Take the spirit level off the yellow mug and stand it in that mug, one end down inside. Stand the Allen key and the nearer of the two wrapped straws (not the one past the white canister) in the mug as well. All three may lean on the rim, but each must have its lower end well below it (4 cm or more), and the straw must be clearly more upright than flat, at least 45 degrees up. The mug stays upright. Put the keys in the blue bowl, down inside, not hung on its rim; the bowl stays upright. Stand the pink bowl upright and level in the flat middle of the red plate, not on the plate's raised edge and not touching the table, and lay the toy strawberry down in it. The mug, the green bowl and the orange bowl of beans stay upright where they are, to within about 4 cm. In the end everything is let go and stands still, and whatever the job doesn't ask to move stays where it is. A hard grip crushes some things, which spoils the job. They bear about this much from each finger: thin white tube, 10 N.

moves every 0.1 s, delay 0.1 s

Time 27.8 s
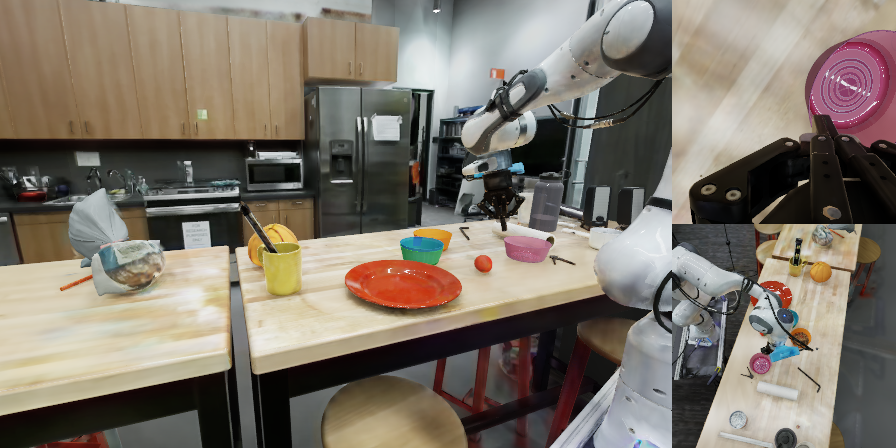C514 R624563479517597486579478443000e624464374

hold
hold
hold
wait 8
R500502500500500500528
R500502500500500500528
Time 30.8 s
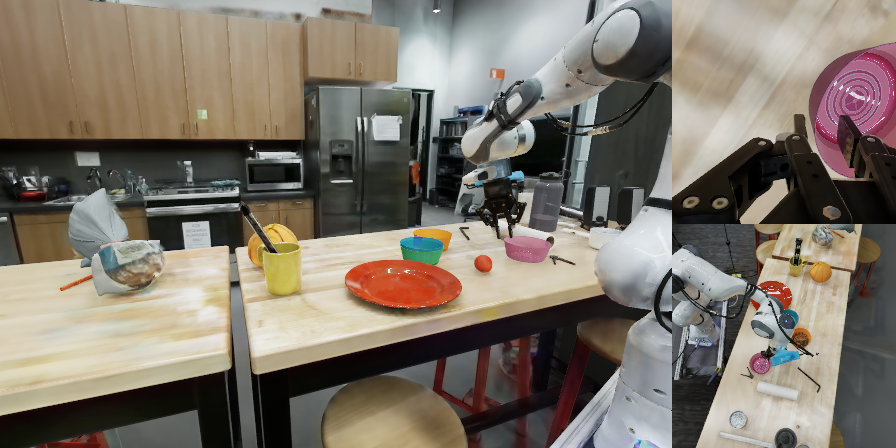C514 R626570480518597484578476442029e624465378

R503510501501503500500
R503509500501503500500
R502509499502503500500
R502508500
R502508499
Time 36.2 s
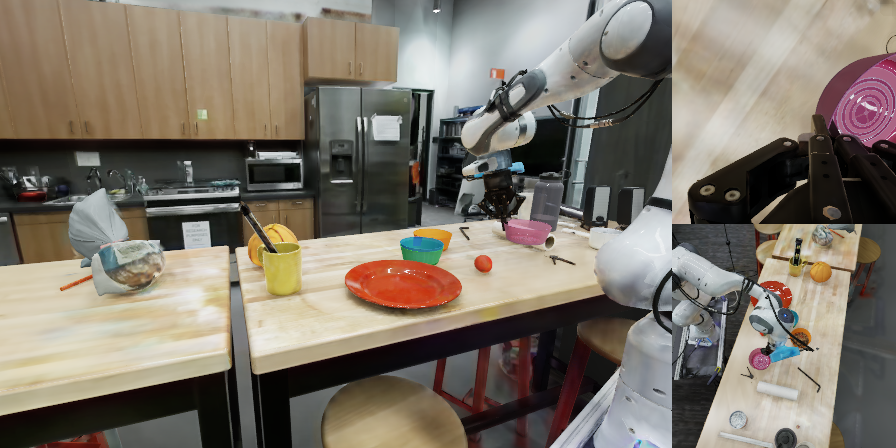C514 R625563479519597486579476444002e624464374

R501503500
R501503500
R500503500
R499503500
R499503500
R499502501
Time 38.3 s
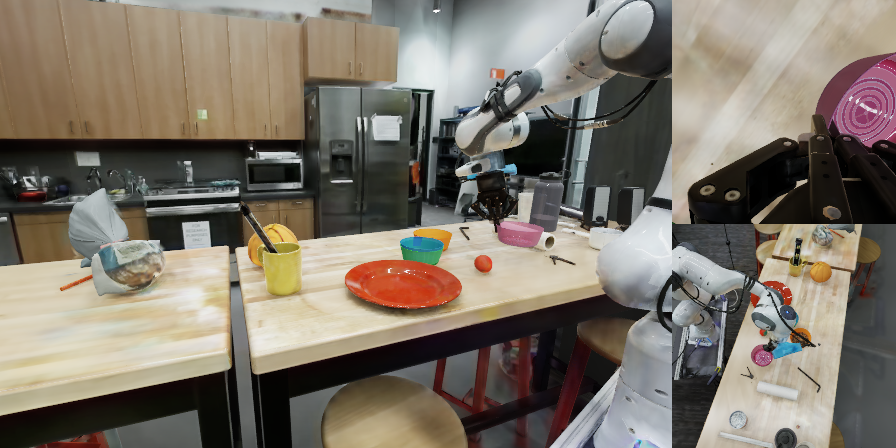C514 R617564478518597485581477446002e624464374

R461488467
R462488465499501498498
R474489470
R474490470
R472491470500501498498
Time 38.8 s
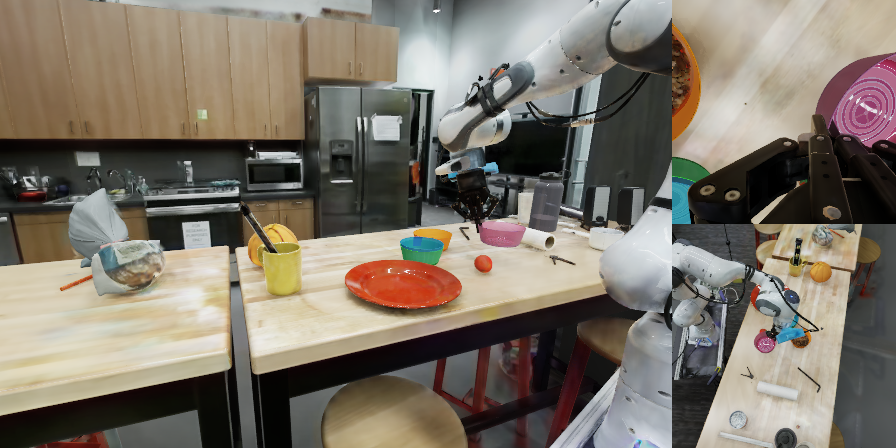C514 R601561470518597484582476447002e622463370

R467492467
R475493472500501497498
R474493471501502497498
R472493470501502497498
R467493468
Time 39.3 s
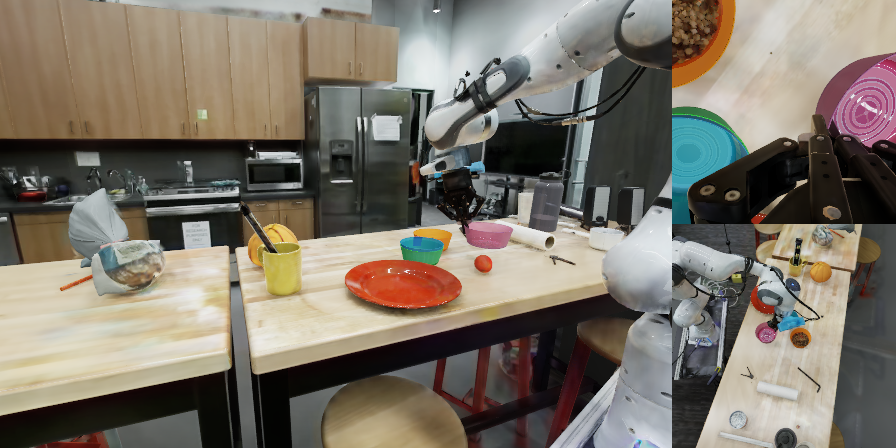C514 R589560464519597484582476449002e620463368

R476493472
R476494472501501498498
R474495472
R469495469
R477495473
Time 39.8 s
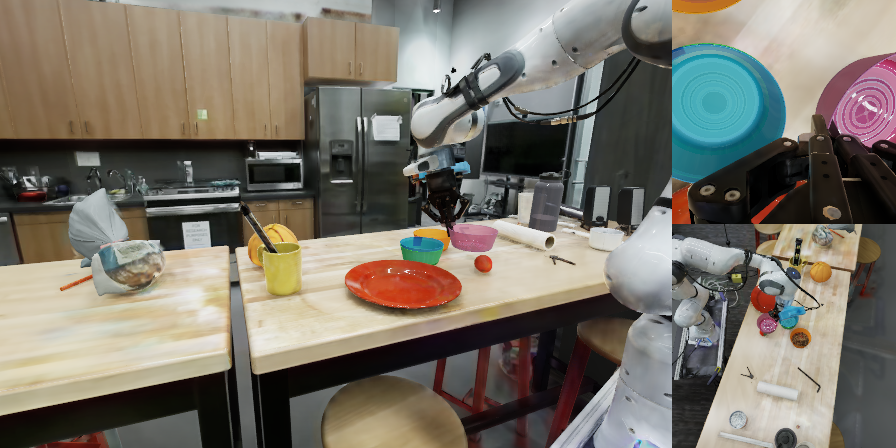C514 R576560457519597484583476450002e619463366

R476496473
R474496473501501498498
R469497471
R477496476
R475497477
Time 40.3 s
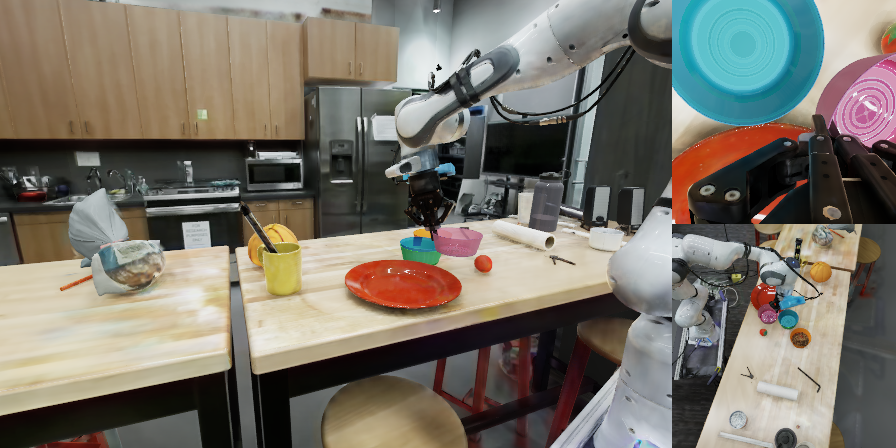C514 R563560449519597485584476451002e617463365

R472498478501502498498
R466499476
R473499481
R470500483500501498498
R466501483500501499498
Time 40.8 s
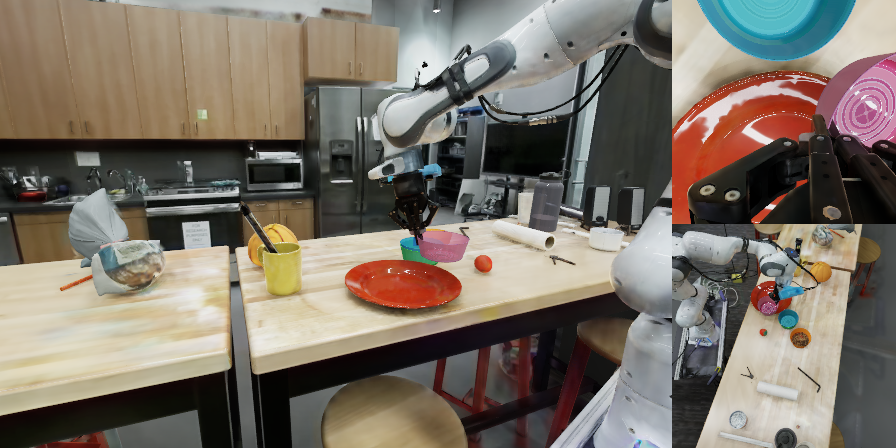C514 R552560441519597487584476451002e615463364

R460503482
R468502486
R467503485500501499498
R465504485
R460505483501501499498
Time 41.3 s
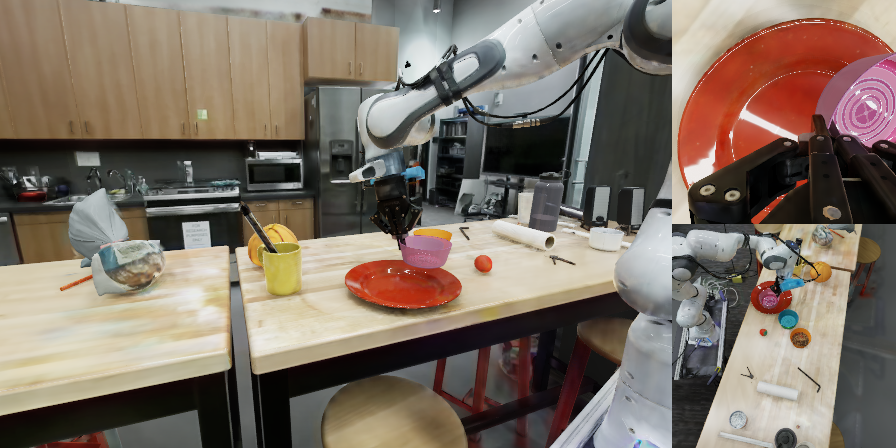C514 R539561434519597487585477453002e612464367

R460514483
R462523485501501499498
R475531492
R487534498
R496528503502501498498
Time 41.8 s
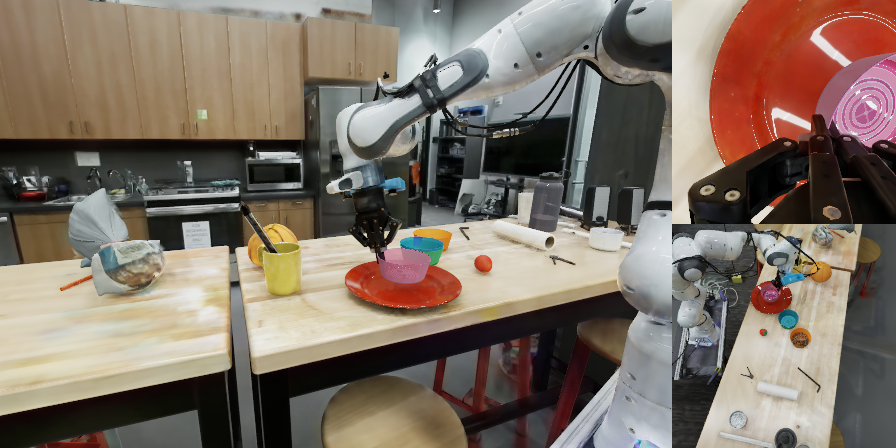C514 R526568427518597485586477454002e608466372

R501520505503501498498
R504510504504501498498
R505504504505501497498
R505504503505501497522
R505504503504500497522
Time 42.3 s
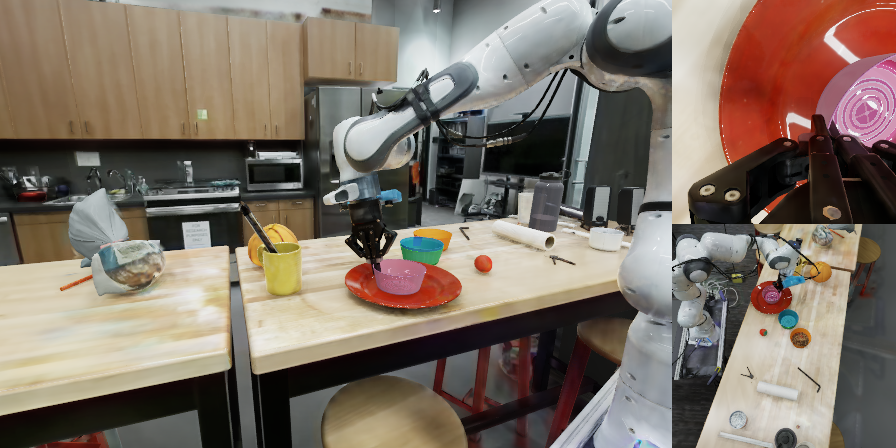C514 R524574427518597484585477453002e606467375

R505504503504500498522
R505503503504500498510
R504502502503501498500
R503501501
R502499501
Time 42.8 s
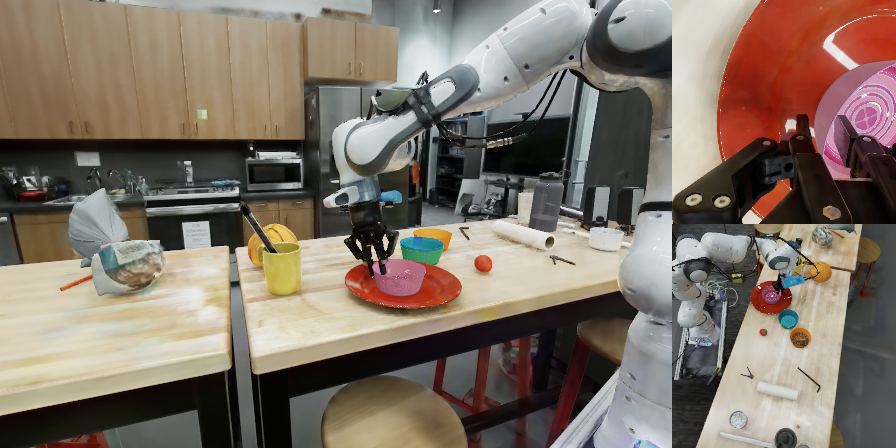C514 R525575428519597487585477453024e606467375

R502499501
R502499501
R502499501
R502499501
R500494500
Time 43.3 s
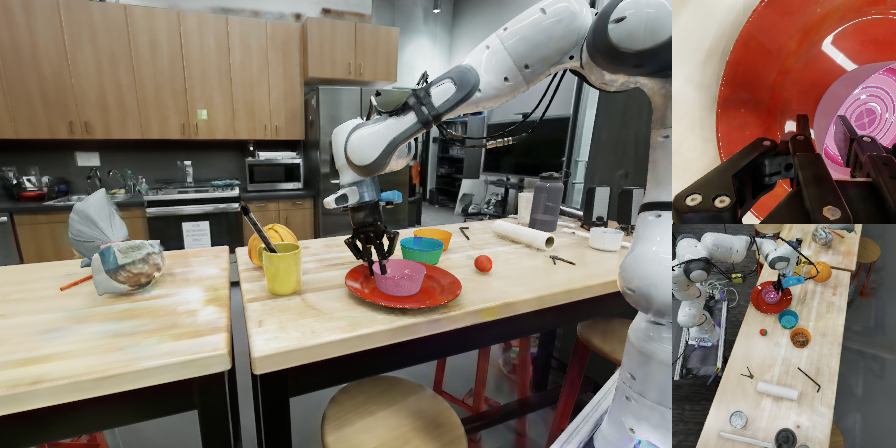C514 R526575428520597487585477452024e606467375

R499489500
R499476501
R498463502501499500500
R504448503501499501540
R508439502501498502540
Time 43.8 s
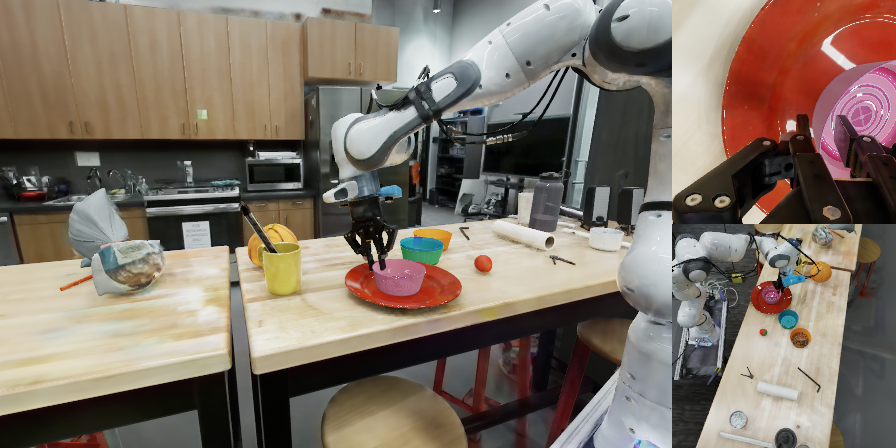C514 R525570429519597488584477451024e607466374

R515435502501497504540
R518435500500496505533
R516446497499496506521
R513458495498497505509
R508475494497497504500
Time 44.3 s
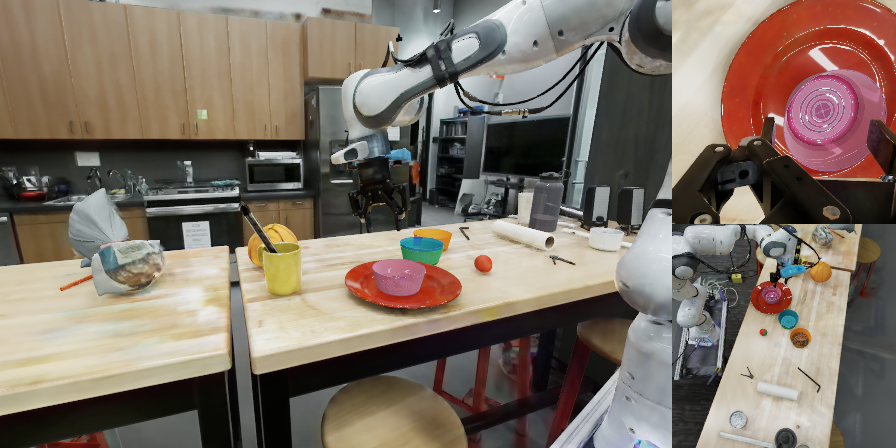C514 R530550432517598495586483452070e612464365

R503487493496498503500
R501494493495498502500
R500497493494498502500
R500497493494498502500
R500497493495498502500
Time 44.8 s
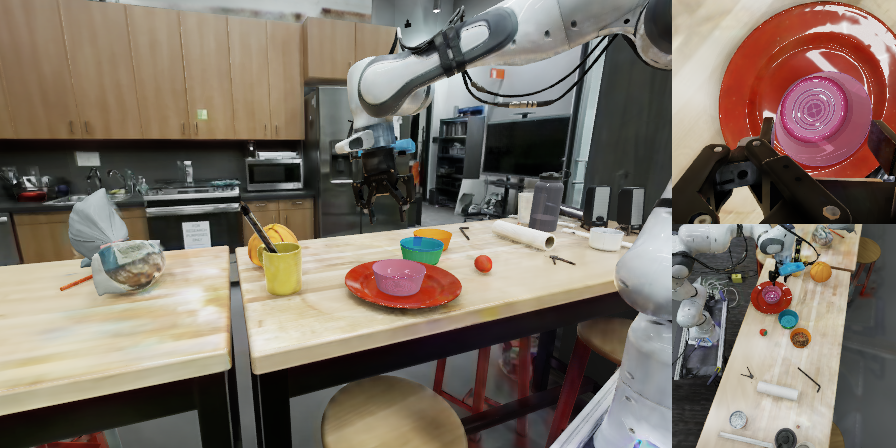C514 R531546432516599495587484453071e614463362

R500496495496499502500
R499496497
R499496498
R499497498
R499498499
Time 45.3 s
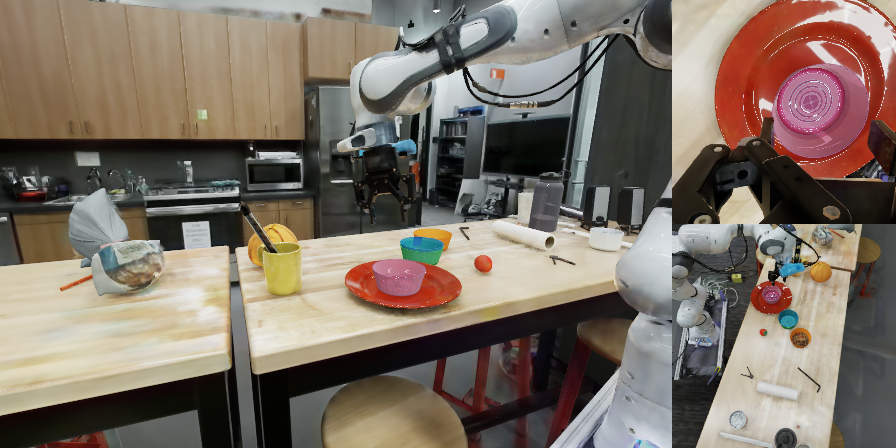C514 R531545431514599491587484454071e614463362

hold
hold
hold
hold
hold
hold
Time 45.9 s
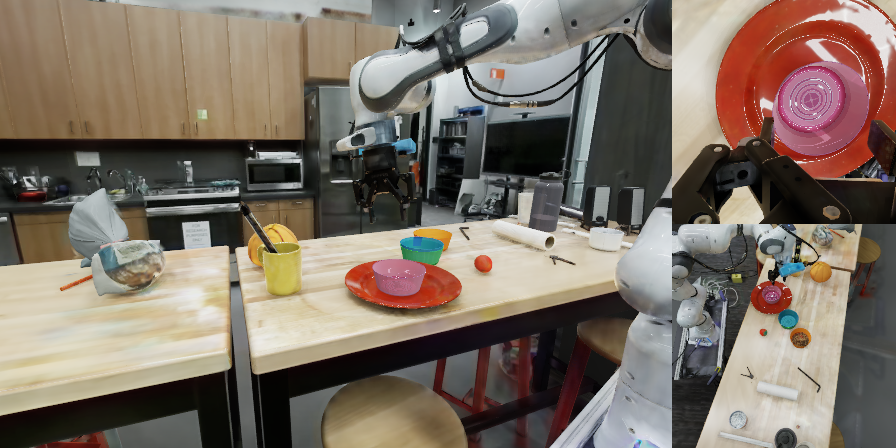C514 R531545431514599491588484455071e614463362

hold
R508502505e503499498
R528508518502500500500e509498492
R559516534504499501500e519497483
R592525546506498502500e531496472
R618533548508497504500e541496462
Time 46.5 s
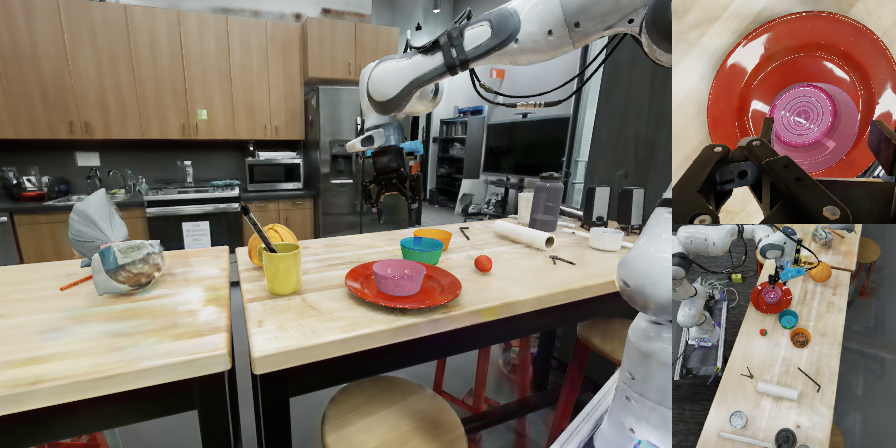C514 R540546437513599491587484454071e616463361

R592527530507498503500e533497466
R595530516507496504500e538500461
R592535505507494505500e540503459
R593541498506493507500e544505458
R582541490505493508500e542507460
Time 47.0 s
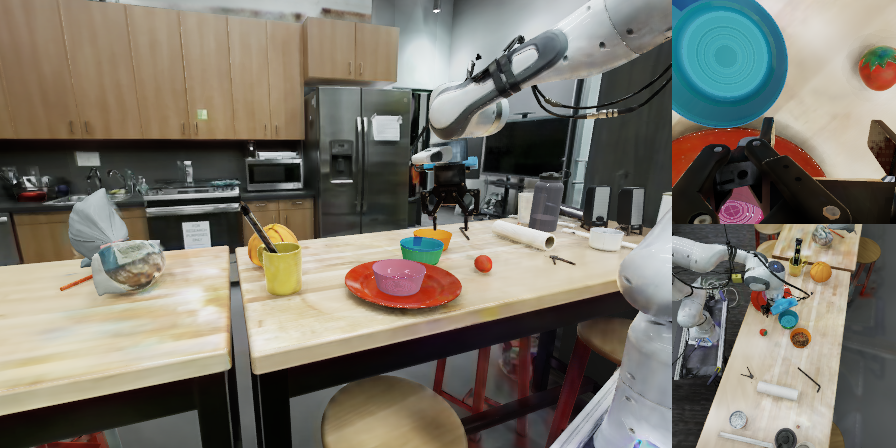C514 R578557450506600495589493455071e629462351

R556532486505494506500e533507467
R527518488505495503500e521506476
R508507493505496500500
R500502498504497498500
R500501502504497497500
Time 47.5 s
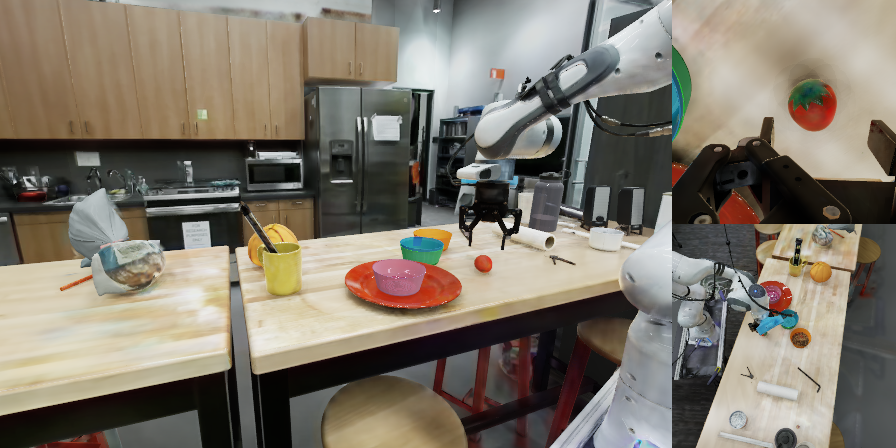C514 R595566446497600496591501459071e638464342

R502502503504498497500
R502502502503499498500
hold
hold
hold
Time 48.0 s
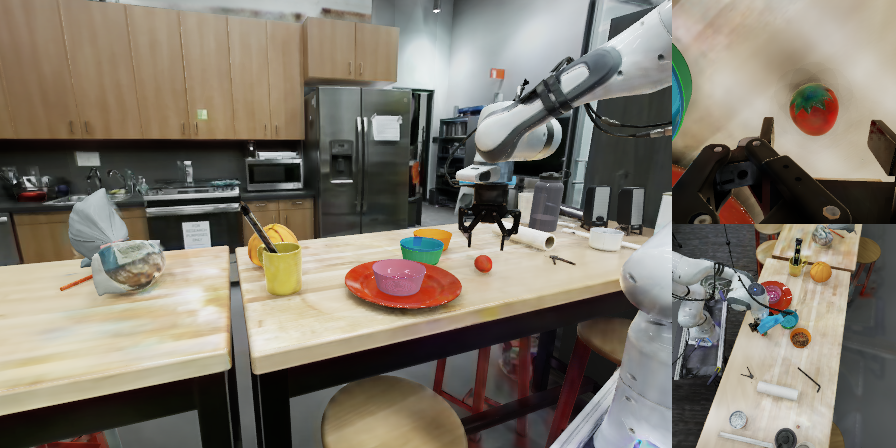C514 R595567447499600499592501461071e639464342

hold
hold
hold
hold
hold
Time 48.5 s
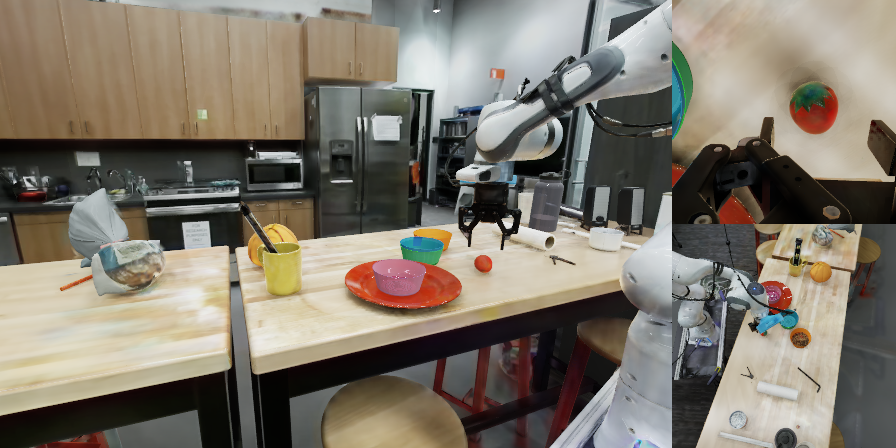C514 R595567446499600499592501461071e639464341

hold
R501506501
R501513501
R501523501
R502531502
R502533503
R502532504
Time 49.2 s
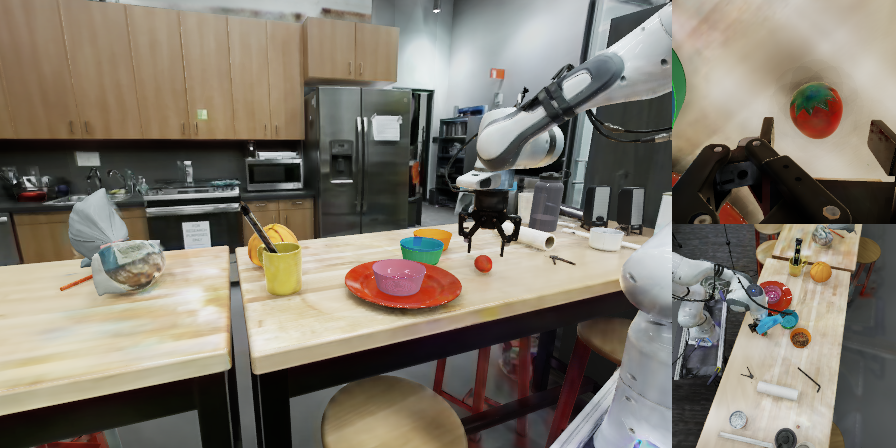C514 R595572445498600501592502461071e639464342

R502526506
R502520507
R503513507
R503509507
R503507507499501499460
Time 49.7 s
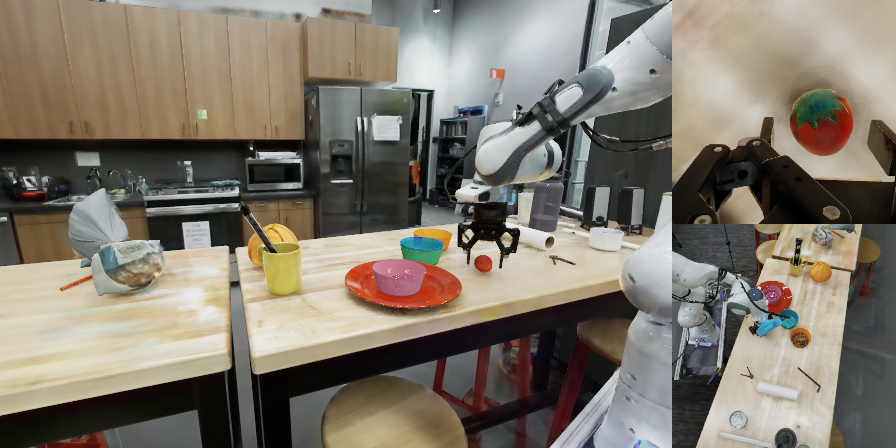C514 R595578445499600500592501461071e637463344

R503506506499501499460
R503506506499501499460
R503506506499500499460
R502506506499500499460
R502506505499500499460
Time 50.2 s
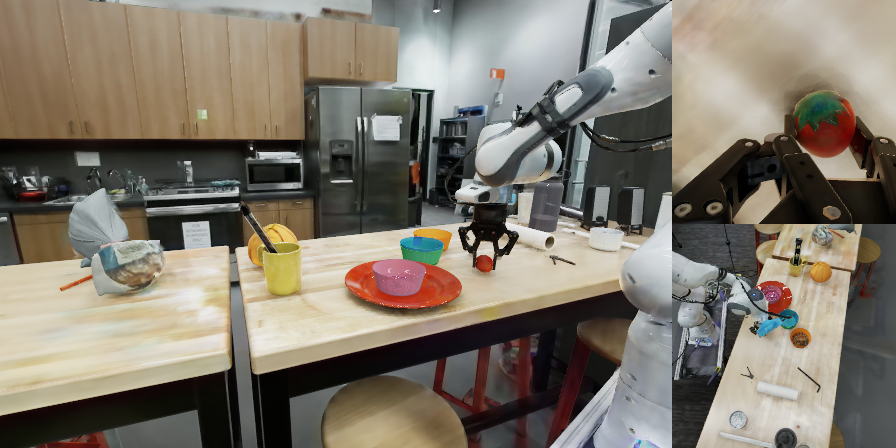C514 R595578445499600501592501460042e637463345

R502506505498500499460
R502506505
R502506504
R502506503
R502506502
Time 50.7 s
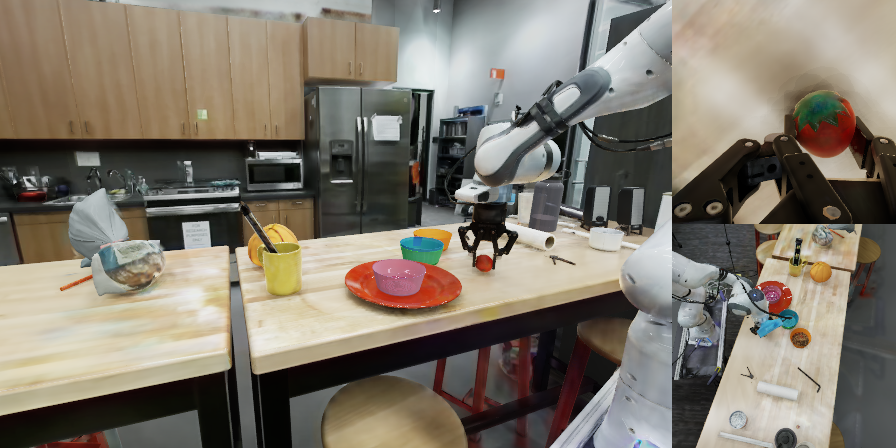C514 R595578446499600501592501460042e637463345

R501501501
R501496500
R499483498499501499490
R497470497499502500490
R495463496499503500490
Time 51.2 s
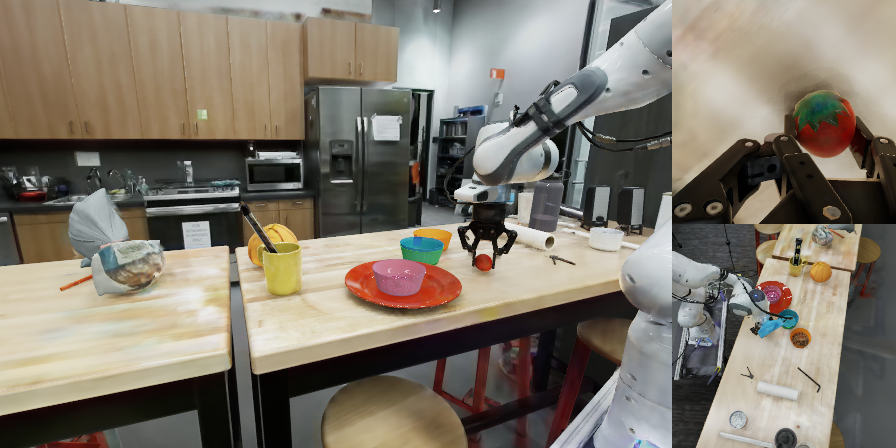C514 R595578447499600500591500460042e636463346

R492459495500503500490
R492467493
R493474491
R495481489
R496484489
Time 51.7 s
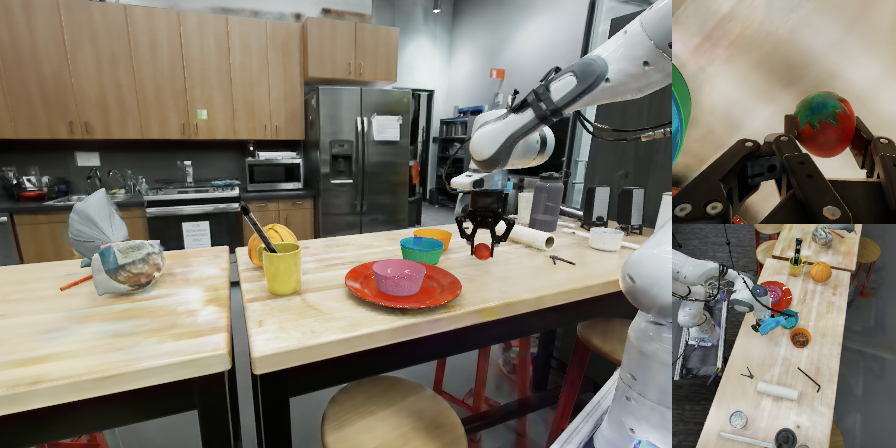C514 R595571448501600499590499457042e636463345

R496485489
R496485490
R496486491
R497489493
R497494495
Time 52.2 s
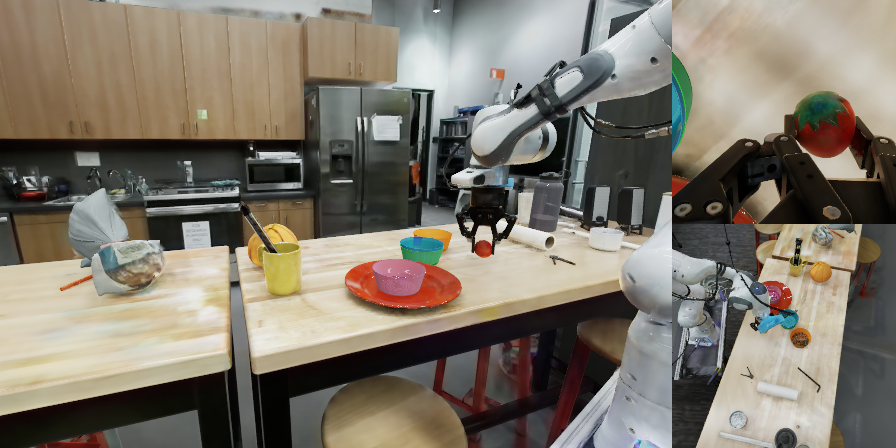C514 R594568447501600499590499457042e637463343

R498499497
R498503498
R498505499
R498504500
R498503501
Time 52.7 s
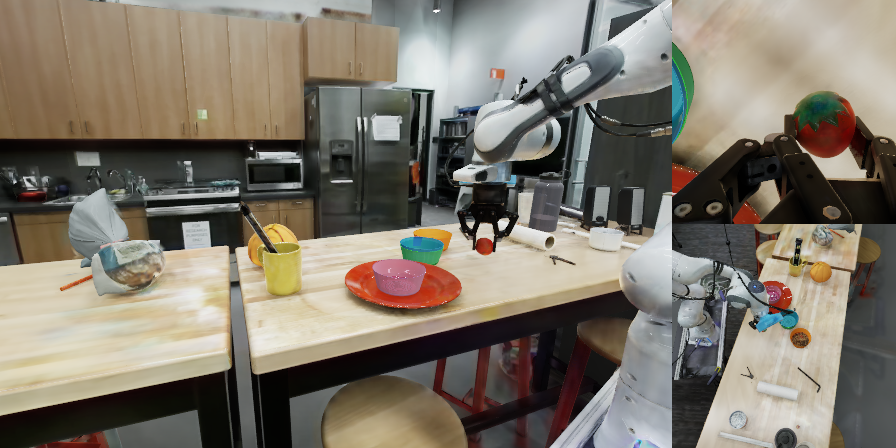C514 R594567445500600499590500457042e639464341

R498501502
R498501503
R499501503
R499501503
R499501503
R499501502
R499501502
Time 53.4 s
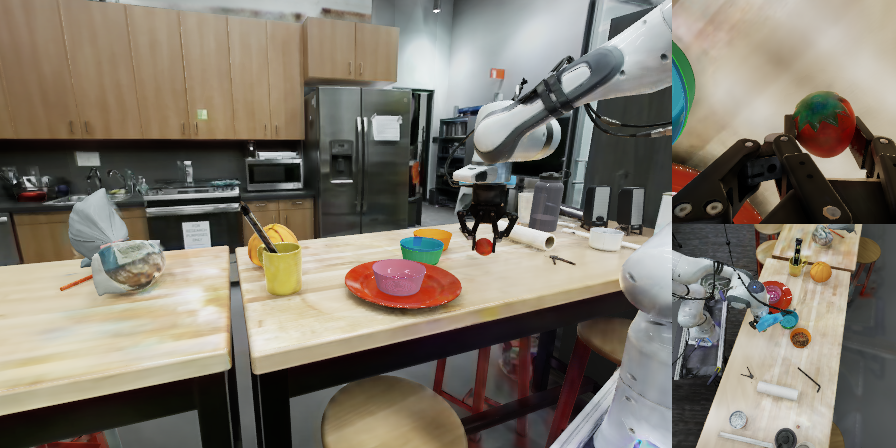C514 R594567445499600500590500457042e639464341

R499502501
R500502501
hold
hold
hold
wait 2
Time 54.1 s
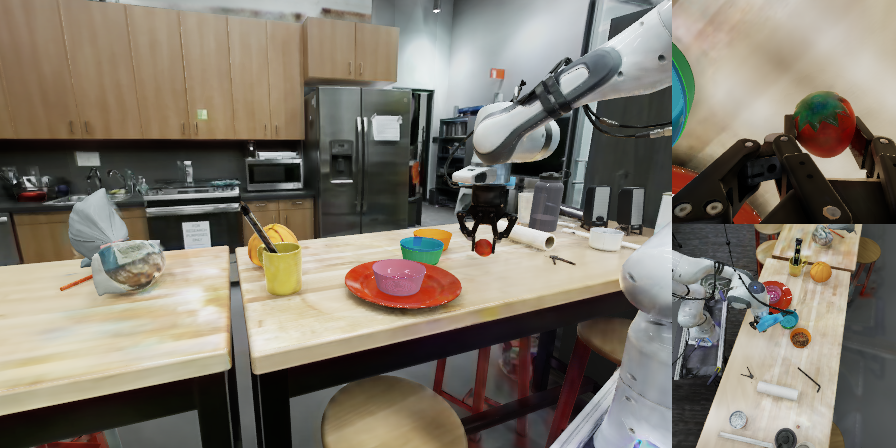C514 R594568445500600499590500457042e638464341

hold
R493497498
R486496495500501500490
R473494489
R463491485
R460490483500503499490
R459490482500504499490
R460490481499505499490
